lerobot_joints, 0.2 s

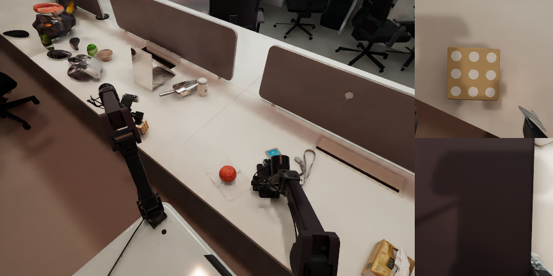R joints 41 137 115 -45 1 1, 418 58 13, 27 23 -93, 65 -76 0, 86. L joints 73 112 96 -56 19 41, 191 706 112, 36 17 -92, 48 -88 3, 84. Camera -64 -41 868, 45 43 -78, 70 -72 0
{"right_j1.pos": 41.4, "right_j2.pos": 136.8, "right_j3.pos": 114.6, "right_j4.pos": -45.2, "right_j5.pos": 1.0, "right_j6.pos": 0.5, "right_grip.pos": 98, "left_j1.pos": 72.5, "left_j2.pos": 112.0, "left_j3.pos": 96.0, "left_j4.pos": -56.2, "left_j5.pos": 19.5, "left_j6.pos": 40.5, "left_grip.pos": 96}

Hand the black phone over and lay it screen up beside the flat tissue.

{"right_j1.pos": 41.5, "right_j2.pos": 136.1, "right_j3.pos": 114.4, "right_j4.pos": -45.0, "right_j5.pos": 0.9, "right_j6.pos": 0.2, "right_grip.pos": 100, "left_j1.pos": 70.5, "left_j2.pos": 115.9, "left_j3.pos": 93.3, "left_j4.pos": -48.6, "left_j5.pos": 18.7, "left_j6.pos": 38.4, "left_grip.pos": 95}
